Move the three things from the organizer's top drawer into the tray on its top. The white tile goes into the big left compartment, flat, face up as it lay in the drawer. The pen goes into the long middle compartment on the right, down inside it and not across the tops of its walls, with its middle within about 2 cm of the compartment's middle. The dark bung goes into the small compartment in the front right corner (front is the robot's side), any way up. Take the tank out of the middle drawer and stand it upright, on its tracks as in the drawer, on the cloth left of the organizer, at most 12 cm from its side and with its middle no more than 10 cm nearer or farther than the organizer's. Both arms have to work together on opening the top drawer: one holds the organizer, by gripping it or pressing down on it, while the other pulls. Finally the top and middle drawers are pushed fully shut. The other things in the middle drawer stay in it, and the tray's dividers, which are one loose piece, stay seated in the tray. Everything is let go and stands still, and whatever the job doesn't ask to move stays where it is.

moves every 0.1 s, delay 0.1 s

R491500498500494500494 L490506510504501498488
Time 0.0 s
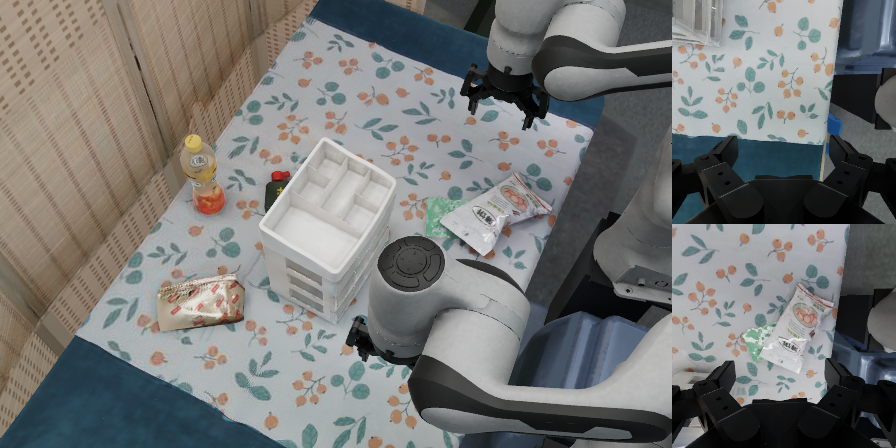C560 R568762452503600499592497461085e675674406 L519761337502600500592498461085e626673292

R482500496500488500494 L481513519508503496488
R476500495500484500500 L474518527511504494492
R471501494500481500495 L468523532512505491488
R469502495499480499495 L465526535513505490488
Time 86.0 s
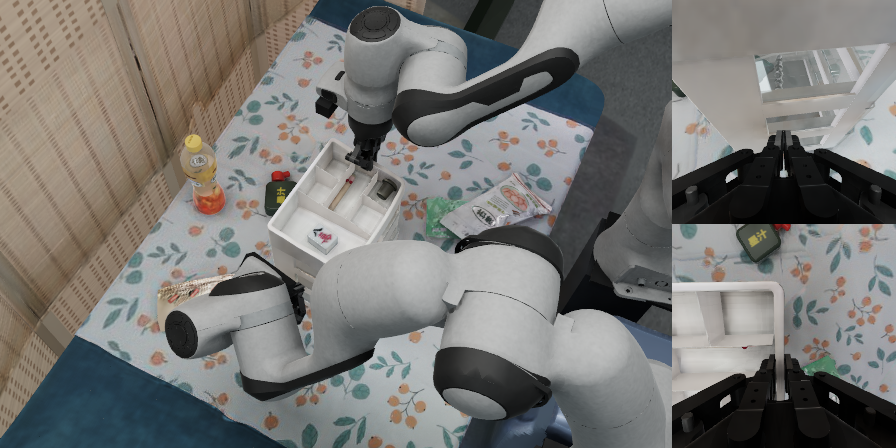C560 R511774438500600500551500586008e622668423 L480808391544572554579499438002e542688327

L507498510
L511498507
L516498504
L524498500
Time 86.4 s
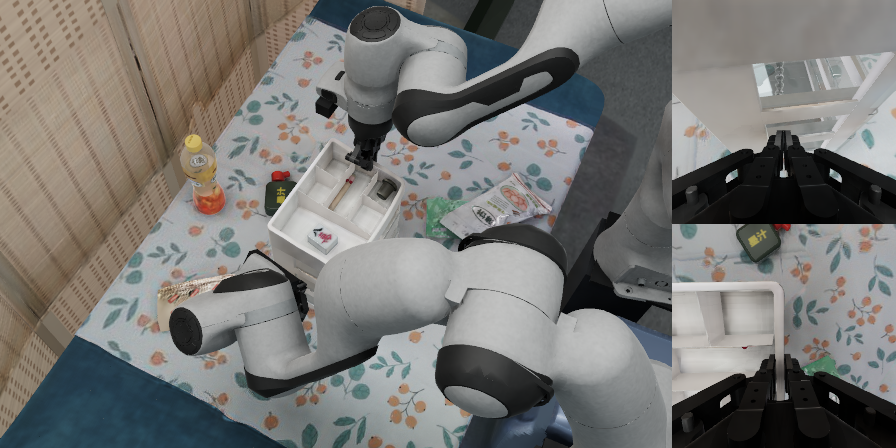C560 R511774438500600500551500586008e622668423 L481808392543572554579499439002e543688327

L531498496
L535498493
L537498491
L526498492503501500499
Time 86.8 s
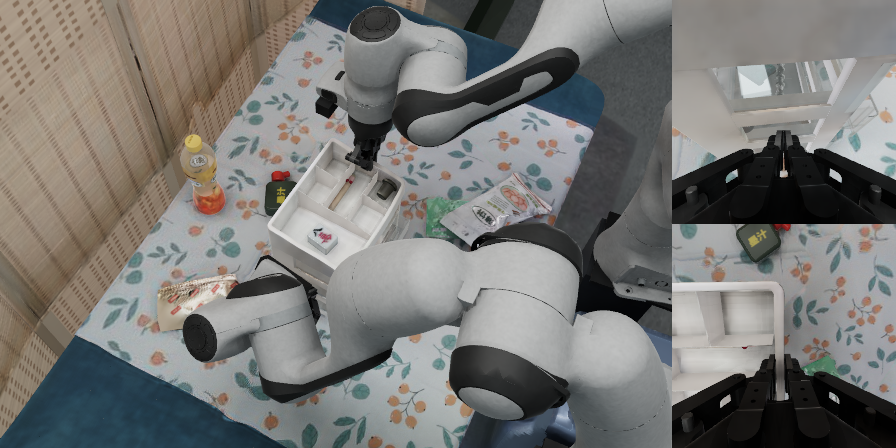C560 R511774438500600500551500586008e622668423 L486808389543572554580498440002e546685325

L513498494503501500499
L500498495504501500499
L490498493504501500499
L487498490504501500499
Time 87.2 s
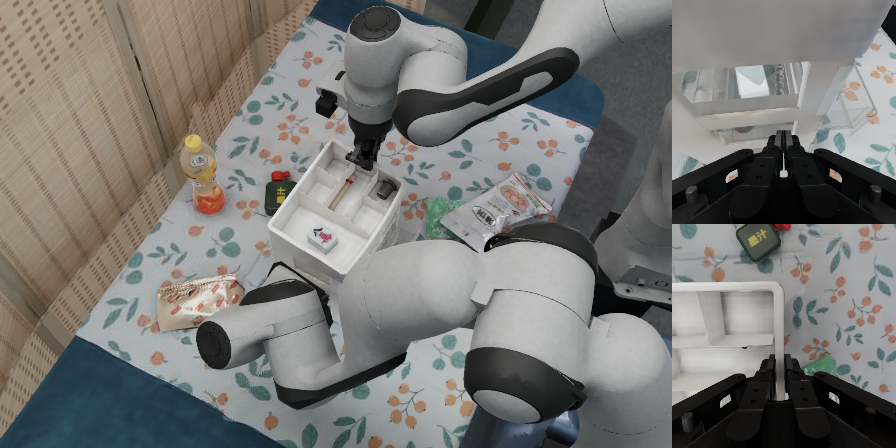C560 R511774438500600500551500586008e622668423 L490808386543573554580498440002e548682324

L486498487504501500499
L495498485503501499499
L505498484503502499499
L519498484503503499499
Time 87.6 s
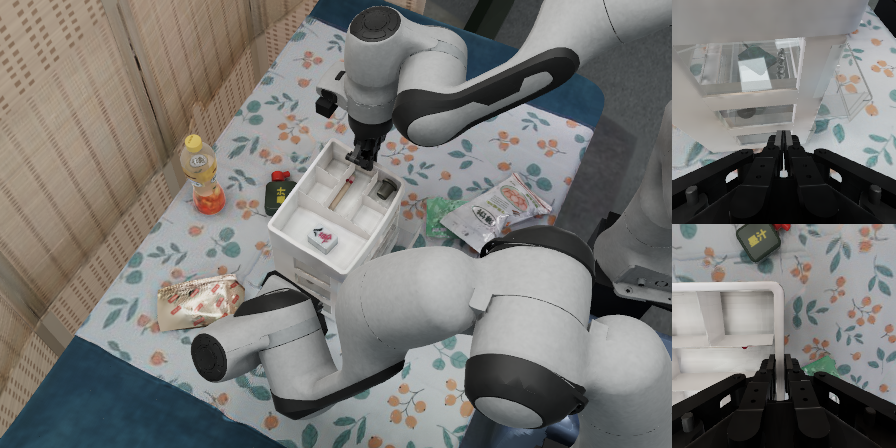C560 R511774438500600500551500586008e622668423 L488808382541573555581499441002e548682323

L530498482503503499499
L534496487503503499499
L532495492503502500499
L524494499
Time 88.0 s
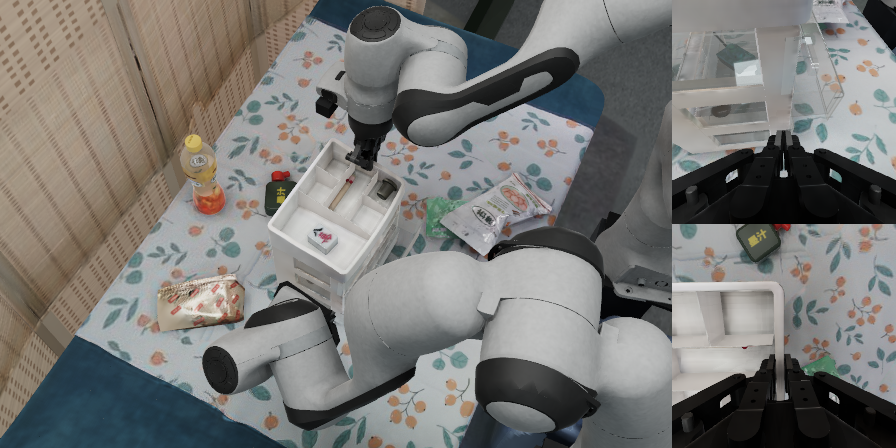C560 R511774438500600500551500586008e622668423 L495808378543572555580498440002e551680321

L517495505
L511496510503500502499
L508497513503500502499
L506498514
